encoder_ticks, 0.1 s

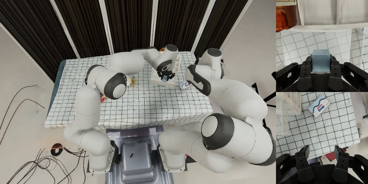R joints 14 -31 -38 -150 -23 129 -36, 382 -418 269, 10 -3 -99, -27 -96 0, 53. L joints -24 32 -25 -94 17 125 -84, 492 -232 186, 4 -1 -100, -27 -96 0, 30. Camera -192 -31 1112, 52 1 -85, -1 -100 -2
2212,1700,1614,343,1784,3515,1641,53,1774,2412,1767,976,2244,3468,1092,30

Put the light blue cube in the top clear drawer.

2212,1701,1616,343,1786,3514,1639,54,1770,2421,1775,972,2253,3484,1086,0
